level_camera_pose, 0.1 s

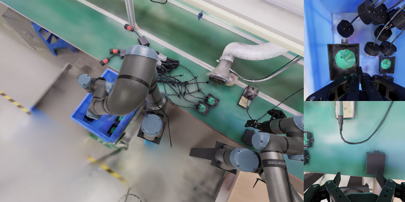R 614 946 108, -13 99 4, 85 13 -51, 87. L -360 1064 350, 3 100 -1, 86 -3 -51, 3. Camera 1239, 0 96 30, 100 0 0
R654736277487599504585513449087 L410766338503600499586497449003

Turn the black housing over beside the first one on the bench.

R640724286475597508585526454087 L418746338523597493585477452000
